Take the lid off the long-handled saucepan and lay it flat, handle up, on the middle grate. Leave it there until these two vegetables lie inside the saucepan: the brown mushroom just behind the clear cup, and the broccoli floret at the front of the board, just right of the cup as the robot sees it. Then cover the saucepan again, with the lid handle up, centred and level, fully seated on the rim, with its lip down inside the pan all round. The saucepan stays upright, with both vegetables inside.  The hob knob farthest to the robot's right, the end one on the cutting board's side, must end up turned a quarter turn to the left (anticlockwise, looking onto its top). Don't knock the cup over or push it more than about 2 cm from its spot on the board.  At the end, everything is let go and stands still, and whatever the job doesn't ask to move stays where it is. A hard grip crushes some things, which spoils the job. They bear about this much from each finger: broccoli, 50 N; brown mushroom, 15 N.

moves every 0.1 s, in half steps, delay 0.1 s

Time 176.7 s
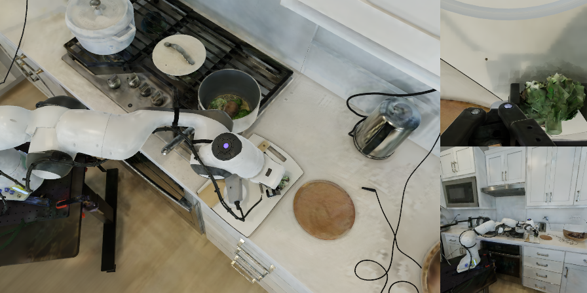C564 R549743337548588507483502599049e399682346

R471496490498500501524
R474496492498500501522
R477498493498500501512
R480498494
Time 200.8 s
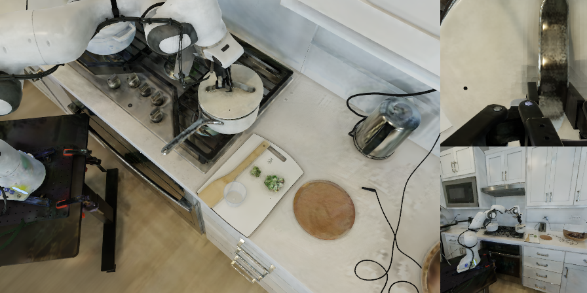C564 R510698397523597501507497600023e377644368

R499518498498500514490
R506518499498500514490
R510520502498500514490
R511516504499498512490
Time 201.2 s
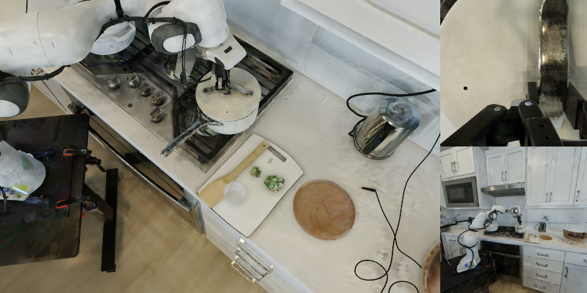C564 R509700396517598500507499600023e380647369

R509510505499498507490
R505508502
R504506498
R504506498
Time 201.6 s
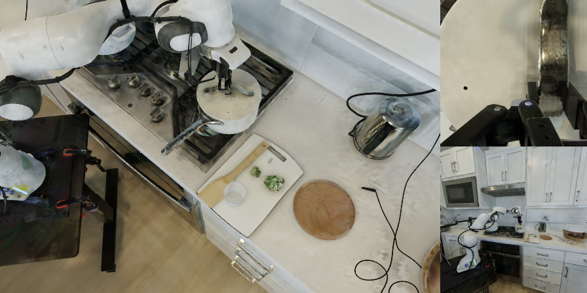C564 R510701397514599499507500600023e384652370

R502506499
R502506499
R502506499
R501506497
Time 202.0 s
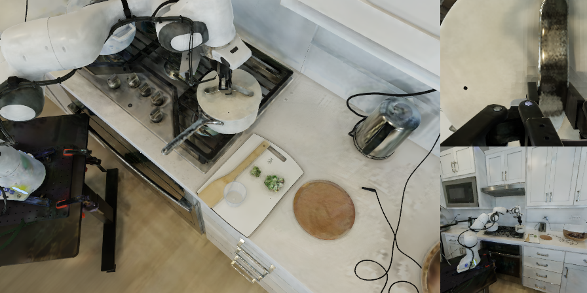C564 R510701397514599499507500600023e384653370

R501506497
R501506497
R501506497
R501506497
R501506497500500500540
R501504497500500500540
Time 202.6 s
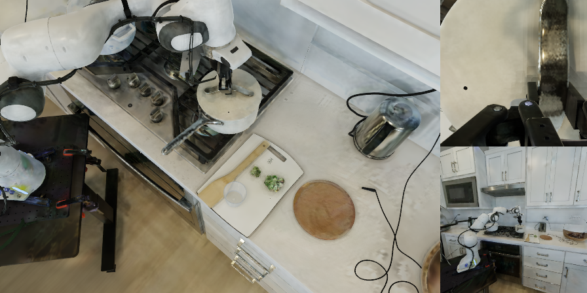C564 R510701397513599499507500600023e385653370

R501504497500500500540
R502502499500500500530
R490474503505502496521
R479450503508502494512
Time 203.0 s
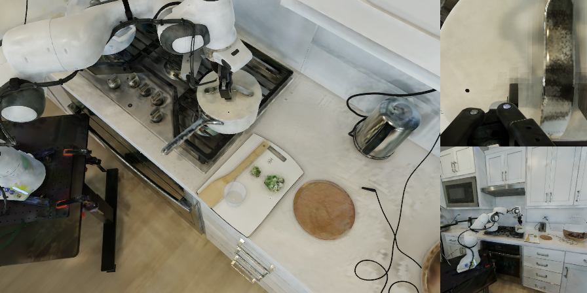C564 R510703396513599499507500600055e384653369

R454440502510510493500
R427438500512516497500
R400458499510526502500
R384478498508532507500
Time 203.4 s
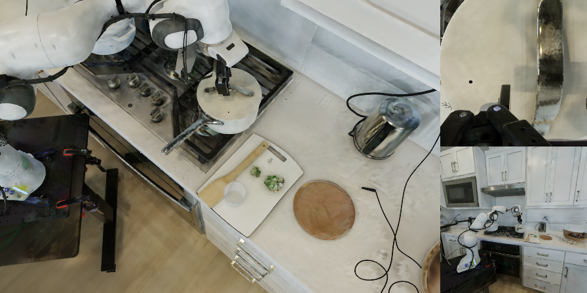C564 R508695397516599502509496600063e380648368

R375496498505538511500
R372506497505540511500
R372508497504540509500
R373508494504540509500
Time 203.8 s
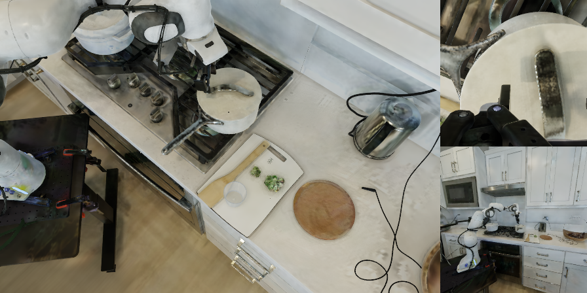C564 R494693396511599502524495597063e370637366

R372506492504540509500
R373506490503542507500
R375506489502542508500
R376506491502542508500
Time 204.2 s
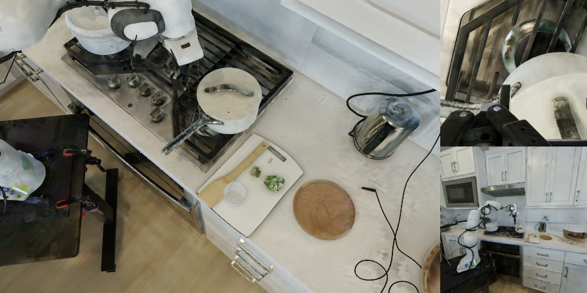C564 R480693396506600501540497592063e359630364

R376512491502540508500
R376518491502538508500
R378532490503534505500
R387538490502530504500
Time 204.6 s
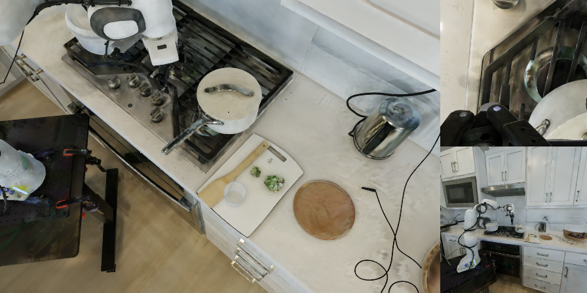C564 R466694396502600499554500584063e349625363

R410534492503522501500
R424536494504518498500
R438536496504514498500
R444536498504512498500
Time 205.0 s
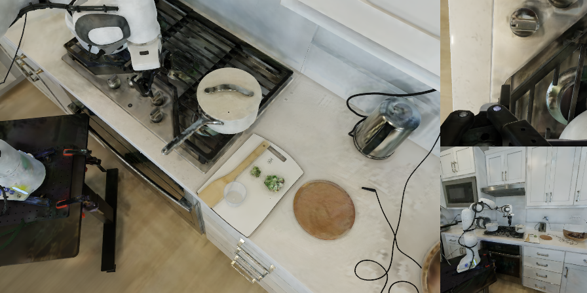C564 R456699395499600498560502580063e341623361

R448532498504512498500
R456524501504512498500
R462520500505510497500
R465518501505510496500
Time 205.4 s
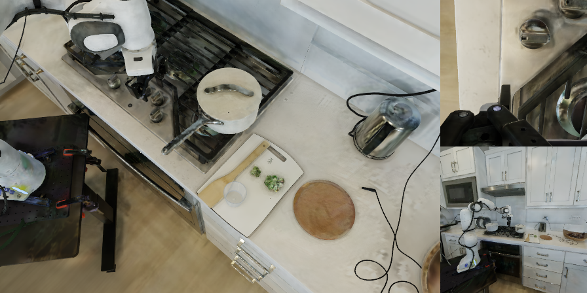C564 R452703394498600498561502579063e337622360

R467518500505508496500
R467518500503508496500
R467518500504508498500
R470514503504508498500
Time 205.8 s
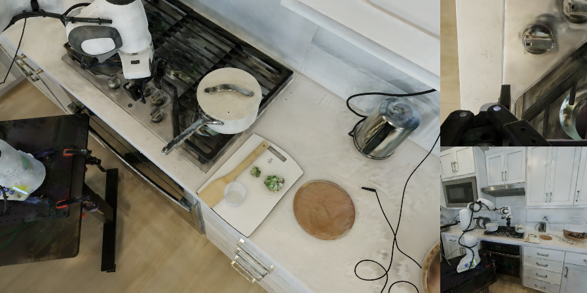C564 R450706394499600498561502579063e336621360

R475508503505510496500
R478504504505510496500
R479502503505510496500
R479502501504508498500
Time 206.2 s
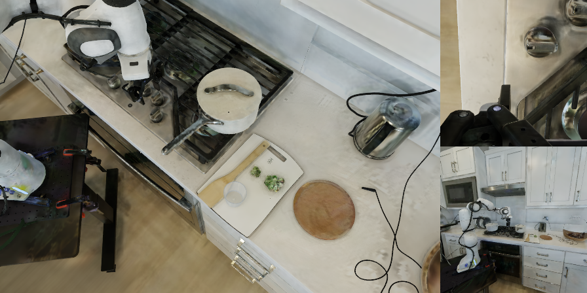C564 R449707394499600498561502579063e335621360

R479502503504508498500
R483502501504506498500
R487502500
R492500497
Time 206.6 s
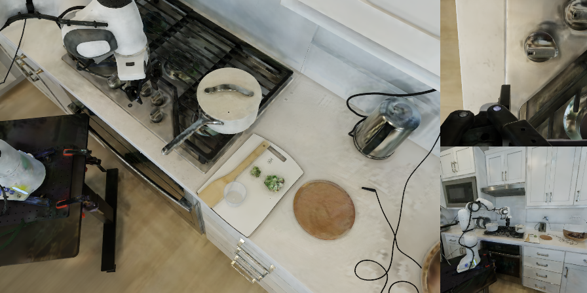C564 R447707395500600500563500577063e333621359

hold
hold
R504502500
R505502502
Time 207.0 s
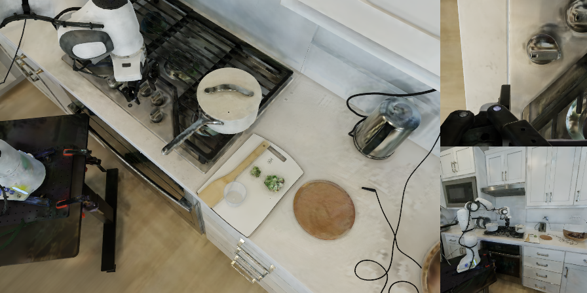C564 R446707394500600500564500577063e331621359

R505502502
R505502502
R505502502
R505502502
R505502502
R504502500
R504500500
R504498500
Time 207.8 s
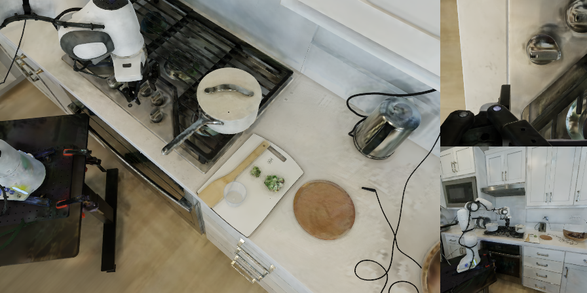C564 R446707394500600500564500577063e331621359

R504496500
R504496500
R504496500
hold
hold
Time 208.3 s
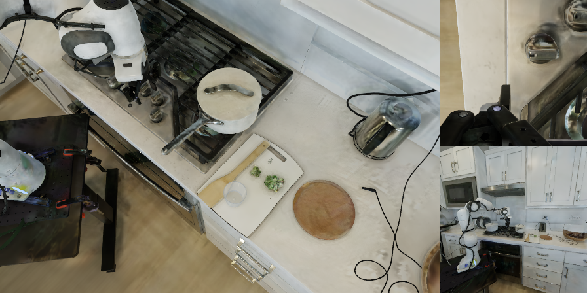C564 R446707394500600500564500577063e332621359

hold
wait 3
R499520503
R499542507
R502566513
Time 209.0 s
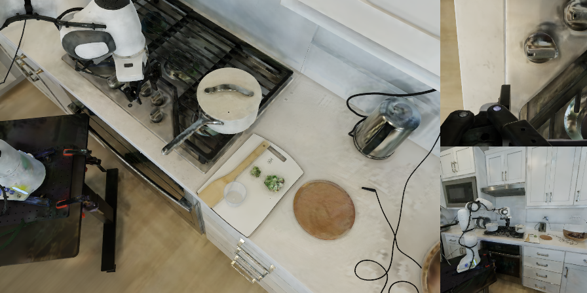C564 R447708395500600500564500577063e333621359

R504582518
R501592517
R498594514
R495590509
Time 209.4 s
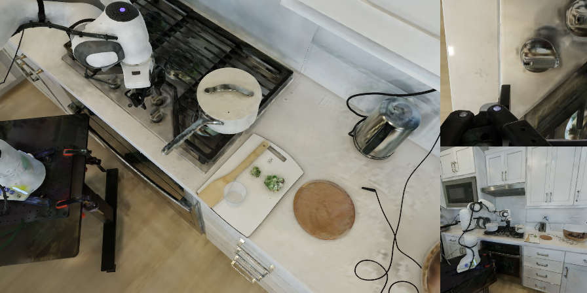C564 R448718396498600500564501577063e337622360

R492578506
R491562504
R491550504
R490540503
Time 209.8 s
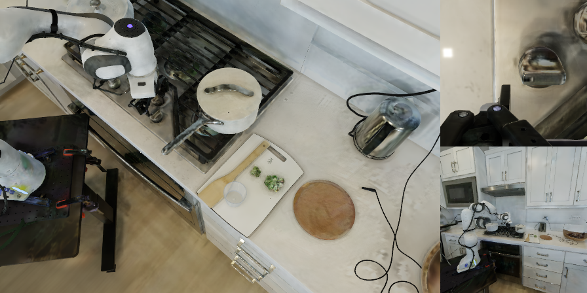C564 R448729397498600500563501577063e341623362

R490534503
R490530503
R490526503
R492526502
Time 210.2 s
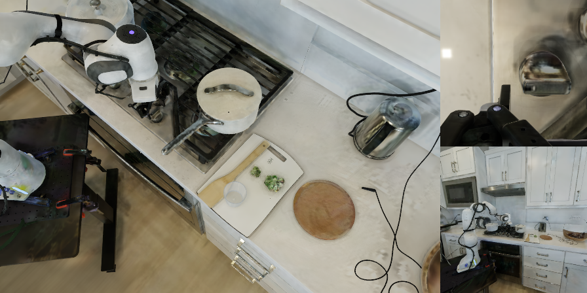C564 R448734397498600501563501577063e343623362

R492526502
R492526502
R492520502498502496460
R490514503498502496460
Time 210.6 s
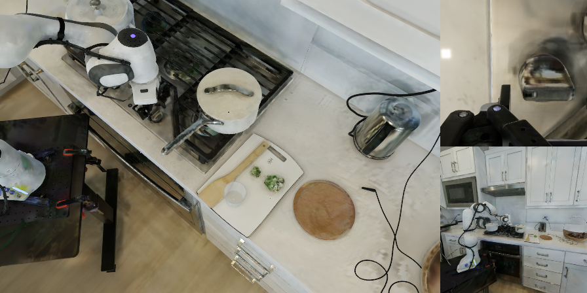C564 R448737397498600501563501577061e344623362

R492510502498502496460
R492506502498502496460
R493506503499502494460
R493506503499502494460
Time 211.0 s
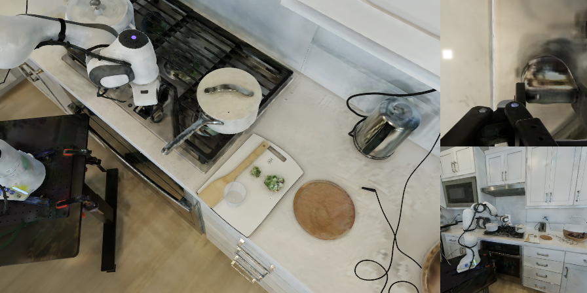C564 R448737397497600500563501577040e344624362

R493506503499484494460
R493506503500466496490
R493506503500434496490
R493506503501408497490
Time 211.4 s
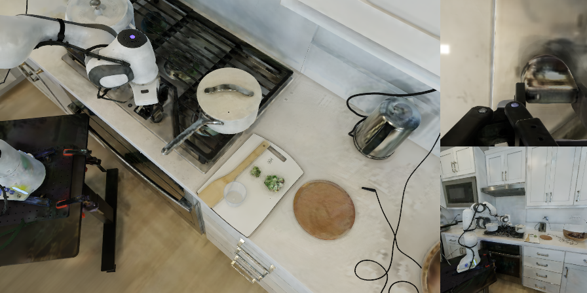C564 R448737397499600500556501583040e344624362

R493506503501384497490
R492506502502366499490
R492506502502358499490
R491506500502356499490
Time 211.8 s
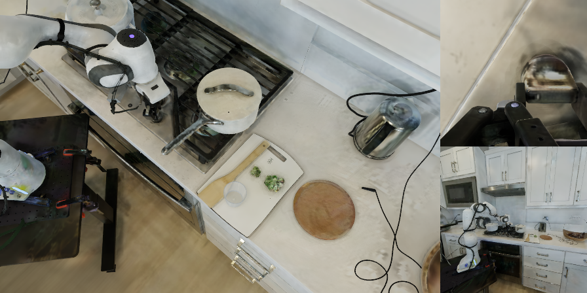C564 R448737398499600499503501600040e344624362

R490506498503368501490
R491506495503378501490
R491506495503404501490
R492506493503426501490
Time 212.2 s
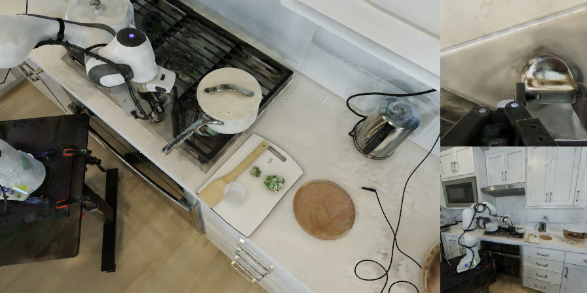C564 R448737398500600499442501581040e344624362

R492506493503456501490
R494506492503474501490
R494506492503486501490
R494506492503492501490
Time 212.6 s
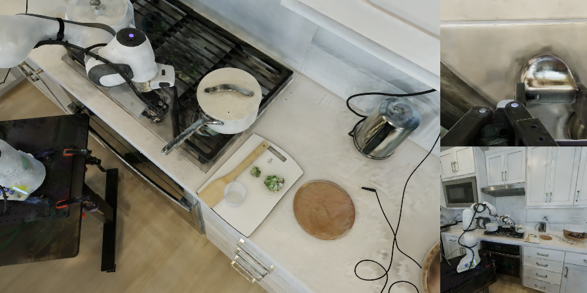C564 R448737399500600499425501566040e344623362

R494506492
R494506492
R494506492
R494506492
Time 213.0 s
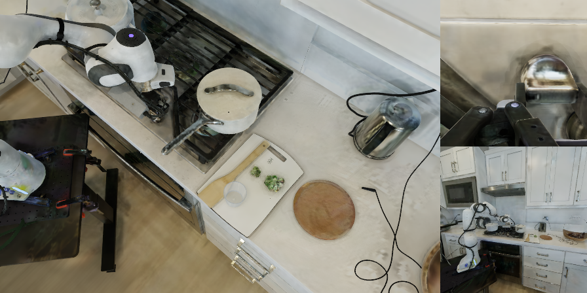C564 R448737399500600499423501564040e344623362

R494506492
R494506492
R494506492
R494506492
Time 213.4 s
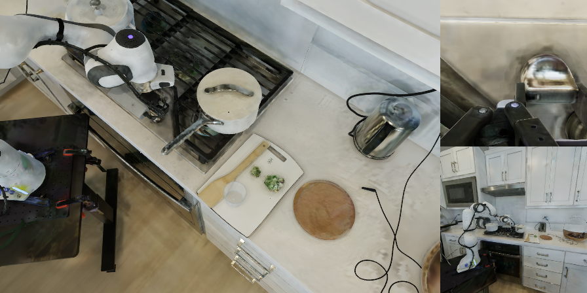C564 R448737399500600500422500563040e343623362

R494506492
R494506492499502503520
R494506492499502503520
R494506492499502503520
R497502495498500501513
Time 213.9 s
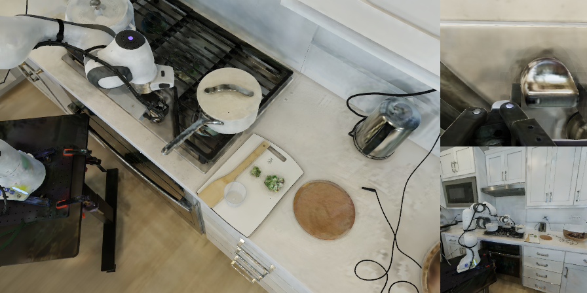C564 R447738398500600500423500564052e343623362

R502468504
R504438509
R504396509
R502364508
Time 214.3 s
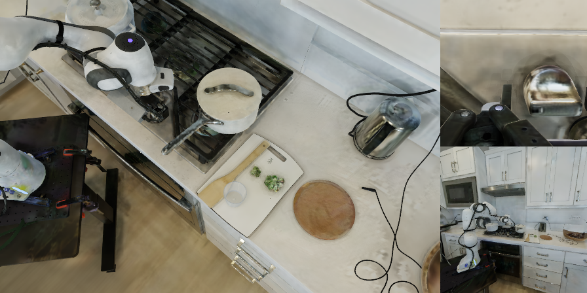C564 R447737397500600500423500564060e342623362

R497342508
R495334507
R494348505
R494364505
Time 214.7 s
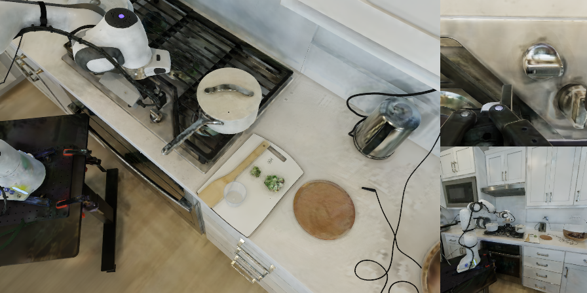C564 R448717397501600500423501564060e336621360

R494410505
R495446504
R495474504
R495484504498500505500
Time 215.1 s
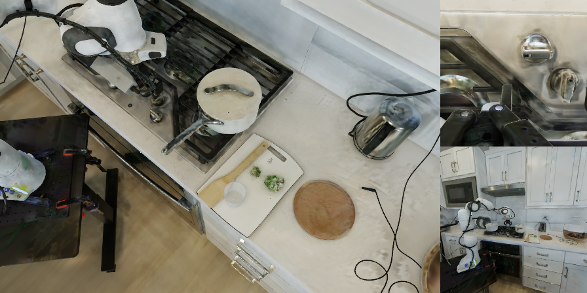C564 R448705397502600501423501563060e333621360

R495486504
R495486504
R498486505
R503490505
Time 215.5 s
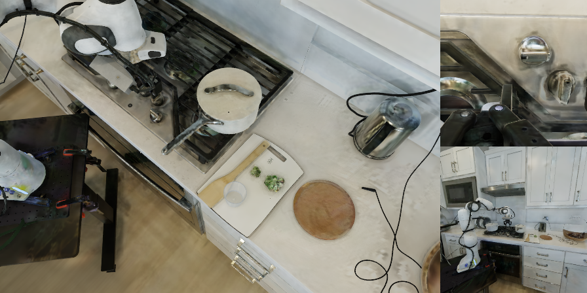C564 R447704397501600500423500563060e333621360

R503496505
R504500503
hold
hold
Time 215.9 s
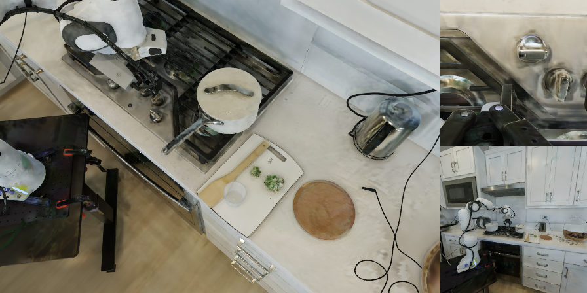C564 R447703398500600500422500563060e333621360

hold
hold
hold
hold
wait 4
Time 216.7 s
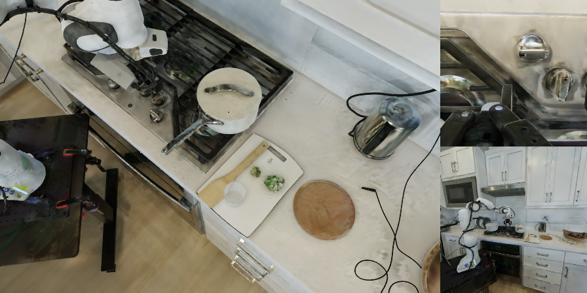C564 R447703398500600500423500563060e334621360

hold
hold
hold
hold
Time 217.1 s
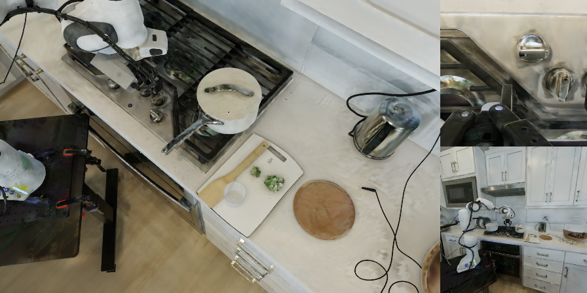C564 R447703398500600500423500563060e334621360

hold
hold
hold
hold
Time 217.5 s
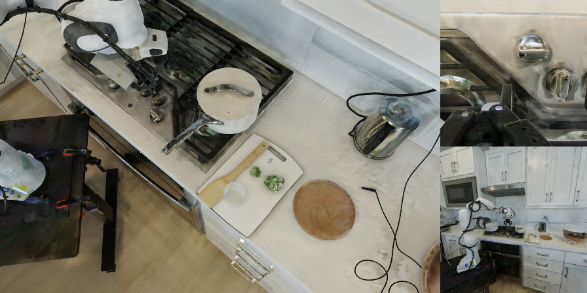C564 R447703398500600500423500564060e334621360

done
